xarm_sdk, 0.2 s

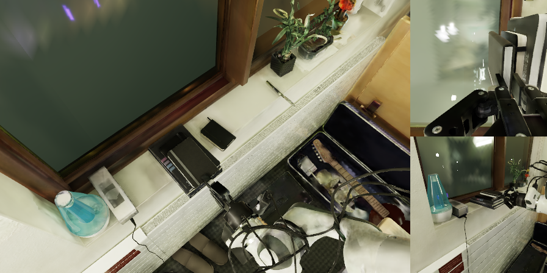R 631 144 73, 100 -5 1, 1 -2 -100, 14. Camera 410 350 944, 34 -30 -89, -67 -74 0
arm.set_servo_cartesian([631.2, 143.9, 72.9, -89.6, -1.4, -93.1])
arm.set_gripper_position(134)

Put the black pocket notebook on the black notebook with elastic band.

arm.set_servo_cartesian([632.4, 140.5, 70.8, -87.8, -0.2, -91.9])
arm.set_gripper_position(0)
